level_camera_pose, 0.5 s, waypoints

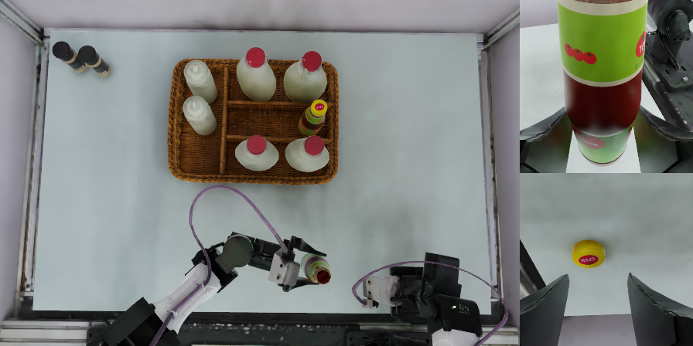R 369 967 -161, 2 100 2, 0 -2 100, 54. L 122 878 -109, 96 1 -26, -26 -1 -96, 53. Camera 1008, 0 99 11, 100 0 0
R592742210502600502500498600054 L530719223596501474474499404053

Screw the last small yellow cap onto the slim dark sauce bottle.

R591748208501600499501501600055 L530720223597501474474499403036
